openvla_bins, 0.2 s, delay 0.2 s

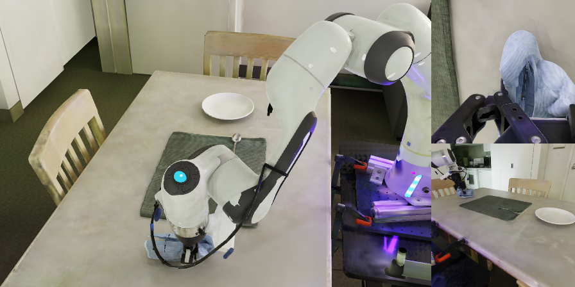R -52 260 1118, 3 57 82, -14 81 -56, 52. Camera 892, 1 -82 -57

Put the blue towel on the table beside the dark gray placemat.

128 128 128 128 128 128 36
